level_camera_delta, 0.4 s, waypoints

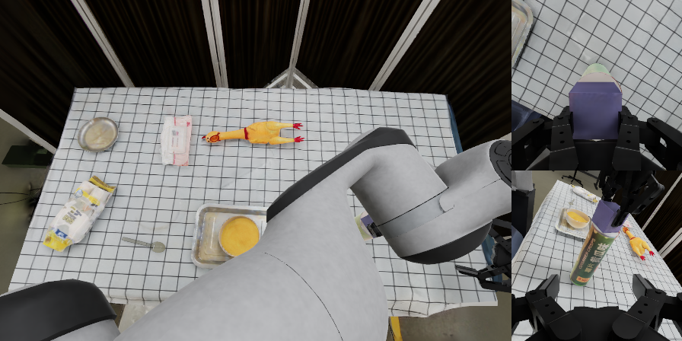R 462 620 64, -87 41 29, 12 -39 91, 85. L 288 600 113, 0 100 0, 89 0 46, 41. Camera 836, 1 93 36, 100 -1 0

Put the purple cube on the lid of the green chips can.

R500500500500500500499 L503507506499501500468
